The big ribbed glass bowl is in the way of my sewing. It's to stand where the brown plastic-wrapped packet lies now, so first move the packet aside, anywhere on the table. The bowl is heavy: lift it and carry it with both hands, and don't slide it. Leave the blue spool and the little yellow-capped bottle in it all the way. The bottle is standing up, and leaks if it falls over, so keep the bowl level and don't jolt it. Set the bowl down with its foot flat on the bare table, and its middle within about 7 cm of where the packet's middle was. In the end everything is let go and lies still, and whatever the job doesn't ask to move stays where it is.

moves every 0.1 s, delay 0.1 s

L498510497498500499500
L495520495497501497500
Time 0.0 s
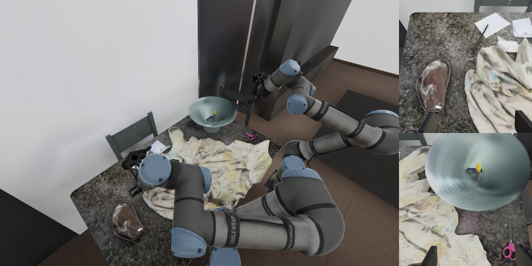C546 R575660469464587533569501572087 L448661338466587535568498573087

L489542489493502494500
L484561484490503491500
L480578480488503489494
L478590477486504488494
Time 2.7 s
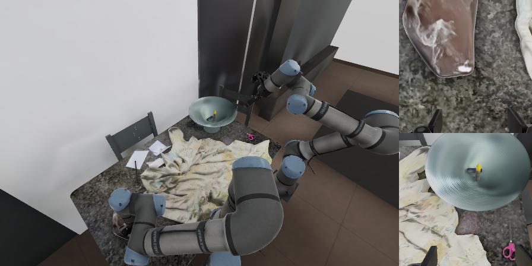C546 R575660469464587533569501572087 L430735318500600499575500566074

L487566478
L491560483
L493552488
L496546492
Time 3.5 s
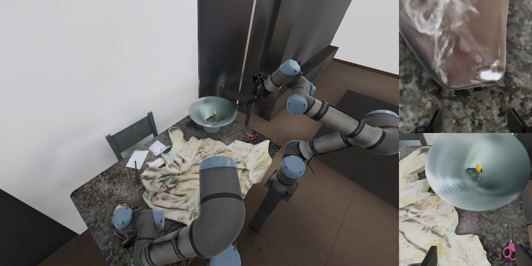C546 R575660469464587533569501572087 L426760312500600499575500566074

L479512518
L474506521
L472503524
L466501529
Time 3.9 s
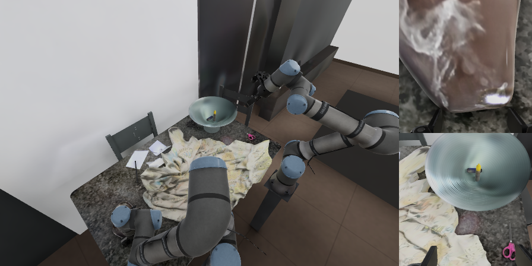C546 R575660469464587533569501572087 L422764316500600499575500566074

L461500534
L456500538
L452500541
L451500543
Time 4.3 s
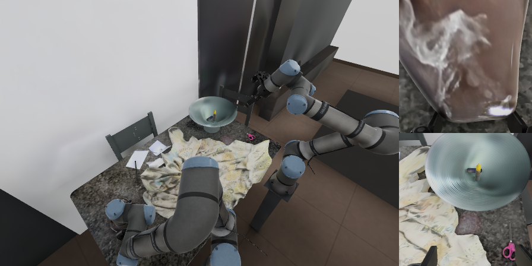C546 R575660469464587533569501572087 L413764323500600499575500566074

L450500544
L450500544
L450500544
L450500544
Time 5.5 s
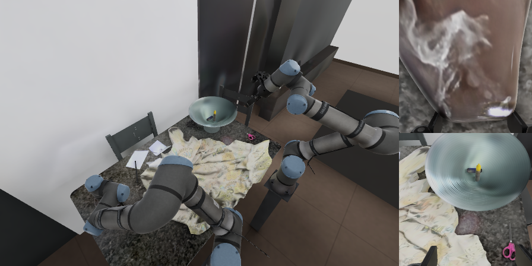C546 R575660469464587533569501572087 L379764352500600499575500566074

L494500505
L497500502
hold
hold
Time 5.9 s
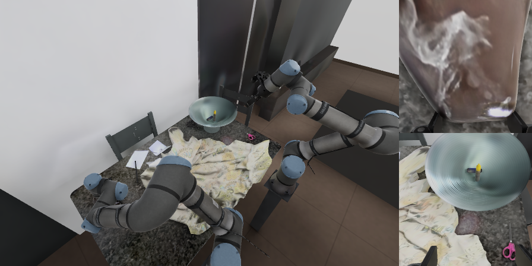C546 R575660469464587533569501572087 L377764354500600499575500566074

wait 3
L506491494
L512483489
L518458487
L521434487
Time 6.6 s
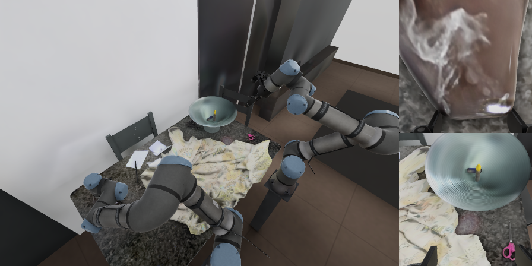C546 R575660469464587533569501572087 L378763353500600500575500566074

L527416499502499499500
L532405511504499499500
L539403528507498497500
L543403542510497497500
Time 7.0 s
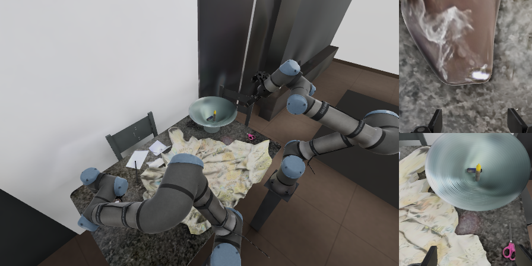C546 R575660469464587533569501572087 L384746352501600501575499567074

L549407553511497496495
L552411559513497496495
R499505510498500501500 L557419566513496495493
R498511520496500502500 L561426571514496495490
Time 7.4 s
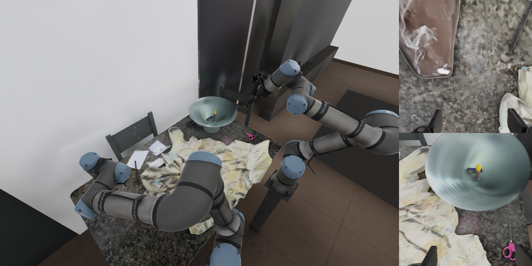C546 R575660469464587533569501572087 L394724364504599510573490568073

R496520538493499505500 L566439578515496494494
R495529553490499506500 L570450582515496494500
R495535564488499508493 L573463586516496494500
R495539572486499509493 L574474589516496494500
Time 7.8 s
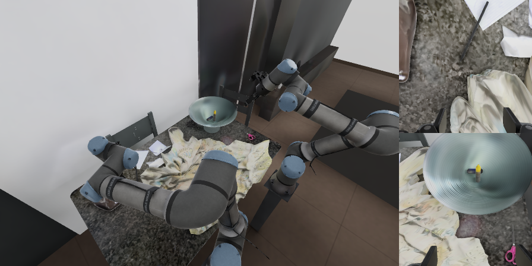C546 R574664476461588529569507572087 L409708383508597522570479569066

R495539576486498509490 L576482590516496494500
R495540578486498510490 L576487591516496494500
R495540578486498510492 L577489591516495494500
R494541579486499510494 L577490591516495494500
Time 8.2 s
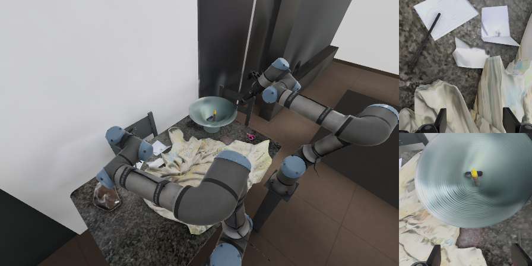C546 R572674494455587517567520572079 L427703405512593535566466567066

R494541579485499510493 L577491591516495493495
R494541579485499510494 L578491591515496493495
R494541579485499510493 L578494591515496493493
R495541578485499509494 L578497592515496493490
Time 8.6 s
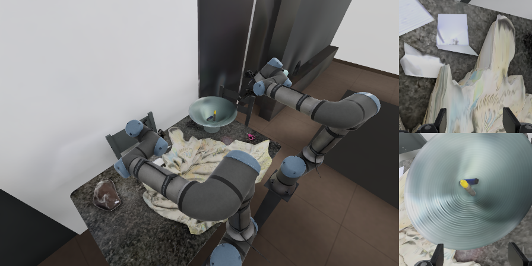C546 R570683512448585506564534569073 L444701427514587548561454565064

R495542578485498509493 L578502591515496494495
R495542578485498509494 L578506591514496494500
R494542578485498509493 L578512590512497495500
R494542578485499510494 L578517589511497495500
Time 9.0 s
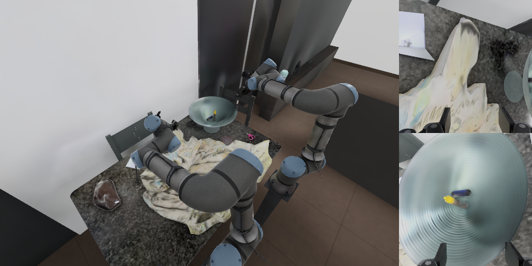C546 R568693531442581495560547565067 L462701449517579558556444561057

R494542578485499510494 L576521587510498496500
R494542578486499510495 L574523585510498496500
R495538569487499508495 L563522572508498497500
R496533560489499507500 L553520560507498498500
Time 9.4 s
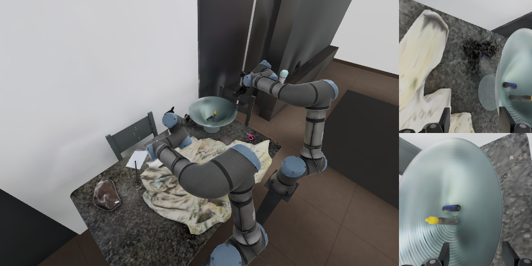C546 R567703550436575484555559559062 L480706471518573565553437557058

R497524542492499505500 L536514541504499499500
R499515527495500503500 L523509525
R499509515497500502500 L512504514
R500505507 L506502507
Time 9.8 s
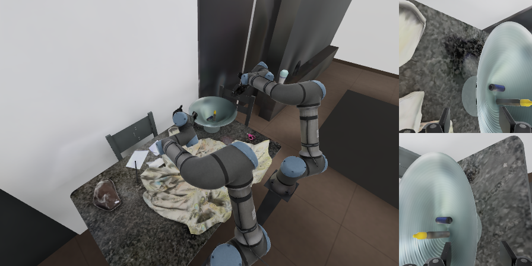C546 R566709561433571478552566554058 L490710482518570569551434554058

R500502503 L502501503
R500501502
hold
hold
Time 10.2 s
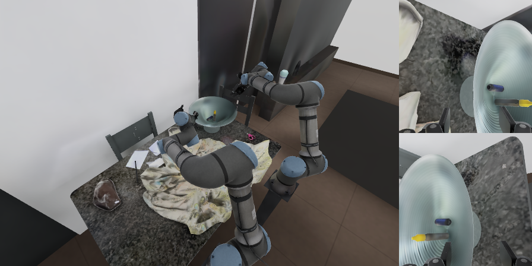C546 R565710562432570478551567554058 L491710484518570569551434554058

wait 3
R496504497 L502504504
R491509496 L503508509
R483516493 L506516517
R476522490 L509521524
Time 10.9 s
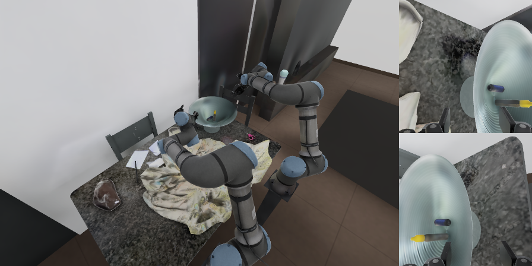C546 R565711562432570478551567554058 L491711484518570569552434554058

R471526488500500500495 L511526529500500499495
R469529487500500500495 L512528532500500499495
R471527488500500500494 L511527530500500500494
R474525489 L510524527
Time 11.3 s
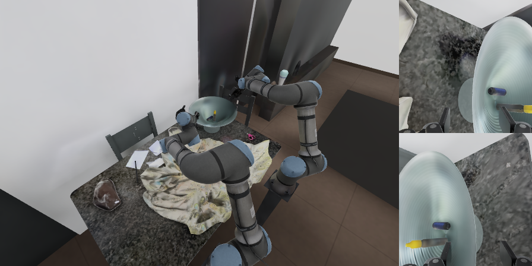C546 R559716560432570478551567554057 L493716491518570569551433554057

R480519492500500500495 L507518519500500500494
R486513494 L505512513
R492508496500500500460 L503507508500500500460
R496505498500500500460 L502504504500500500460
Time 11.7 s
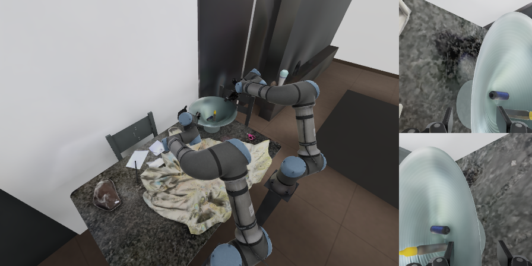C546 R554721558432570478551567554052 L495721496518570569551433554052

R498503499500500500460 L501502502500500500460
R499502499500500500460 L501501501500500500460
R499502499500500500460 L500501501500500500460
R499501499500500500474 L500500500500500500472
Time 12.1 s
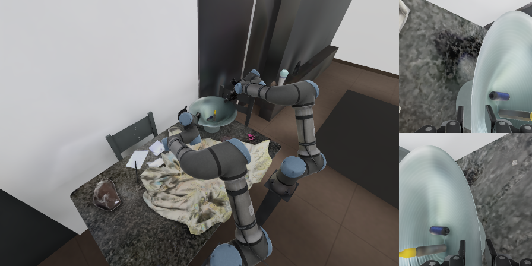C546 R553722557432570478551567554019 L495722497518570569551433554021

R500500500500500500487 L500500500500500500486
R500501500500500499488 L500500500500500500489
R500501500500500499489 L500500500500500500489
R500501500500500499489 L500500500500500500489
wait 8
R500498500 L500497500
R500496500 L500495500
R500488500 L499487500
R500481500 L499480500
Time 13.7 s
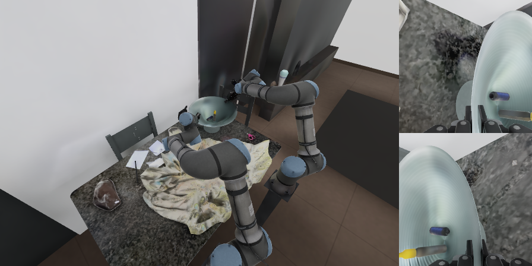C546 R553722557432570478551567554011 L495722497518570569551434554011

R499469501 L499468501
R498457502 L498457502
R497448503 L497448503
R497444503 L497444503
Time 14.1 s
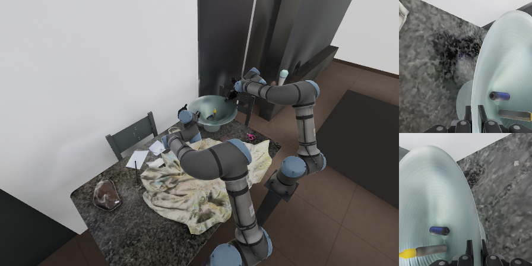C546 R553717557432570478552567553011 L495717497519571568551434555011

R497443503 L496442503
R497443503 L496442503
R497447503 L497447503
R497451503 L497451503
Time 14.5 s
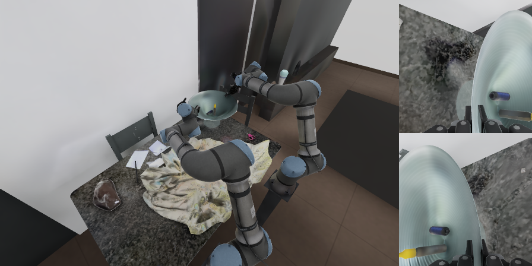C546 R552706558432570478552567553011 L495706497519571568551434555011

R497457503 L497457503
R498463502 L497462502
R498469501 L498469502
R499475501 L498475501
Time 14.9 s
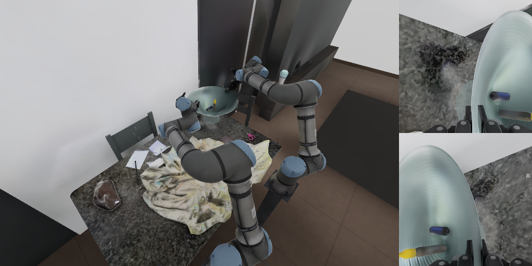C546 R551697559432570478552567553011 L494697498519571568551434555011

R499480501 L499480501
R499484500 L499484500
R499487500 L499487500
R500489500 L500489500
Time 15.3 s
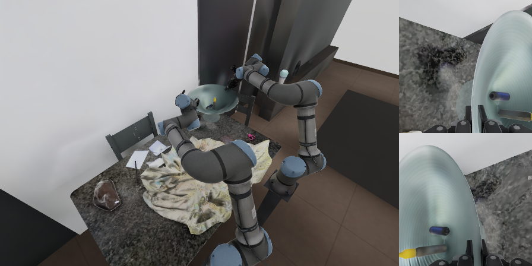C546 R551693559432570478552567553011 L494693498519571568551434555011

R500491500 L500490500
R500491500 L500491500
R500492500 L500492500
R500493500 L500492500
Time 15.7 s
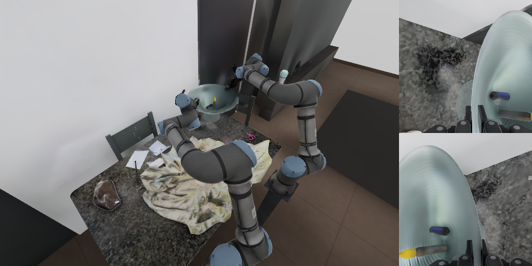C546 R551693559432570478552567553011 L494693498519571568551434555011

R500494500 L500494500
R500497500 L500496500
hold
hold
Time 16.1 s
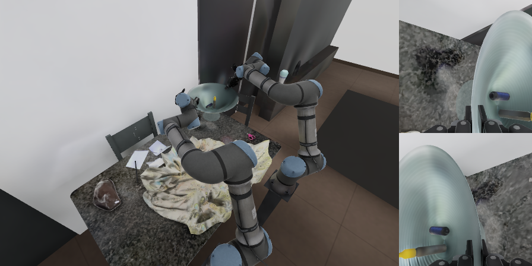C546 R551691559432570478552567554011 L494691498518570569551434554011

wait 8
R499500500 L499501500
R499499499 L499500499
R496496497 L496497496
R493493494 L493494494
R486489488 L486490487
R480485482 L480486482
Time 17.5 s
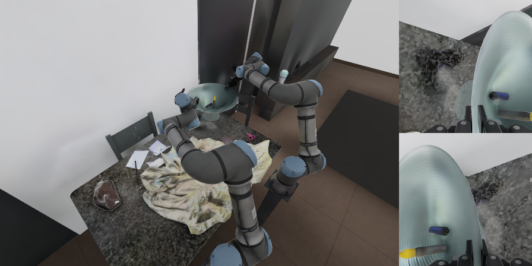C546 R550691558432570478552567554011 L493690498518570569551433554011

R471481474 L471482474
R464479467 L464481467
R455477459 L455479458
R449476452 L449477452
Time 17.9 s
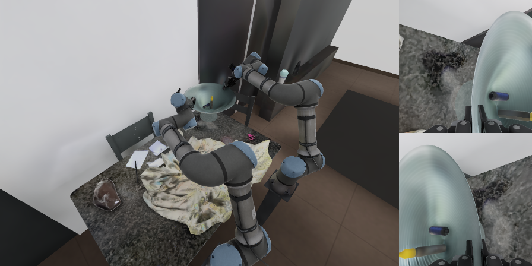C546 R544687553432570478552567554011 L487687493518570569551433554010

R443475445 L444477445
R440475441 L440476440
R438475437 L438476436
R437475435 L437477434
